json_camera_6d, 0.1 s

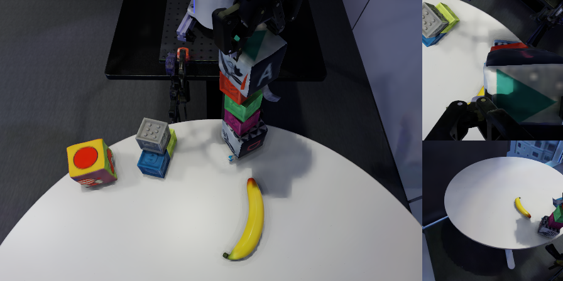R 66 -142 433, 0 45 89, 82 -51 26, 68. Camera 615, 0 -45 -89
{"arm": {"position": [0.066, -0.142, 0.433], "rotation": [-0.570, -0.733, 0.372, 0.822, -0.508, 0.258], "gripper": 0.068}}

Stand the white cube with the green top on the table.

{"arm": {"position": [0.066, -0.143, 0.430], "rotation": [-0.565, -0.736, 0.373, 0.825, -0.504, 0.256], "gripper": 0.028}}
